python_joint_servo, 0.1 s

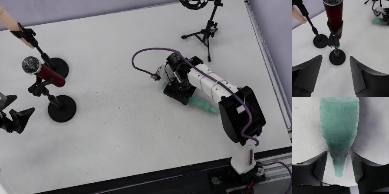R joints 19 117 81 -52 -1 -30, 336 -202 17, 3 4 -100, 76 -65 -1, 58. L joints 31 81 80 -53 67 50, 334 338 296, 68 -66 -33, -69 -72 1, 64. Camera 13 27 1137, 30 -6 -95, -20 -98 0
right.servo_j([0.334, 2.042, 1.411, -0.914, -0.023, -0.521])
right.gripper.move(0.058)
left.servo_j([0.539, 1.409, 1.404, -0.929, 1.161, 0.876])
left.gripper.move(0.064)

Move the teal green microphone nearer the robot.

right.gripper.move(0.051)
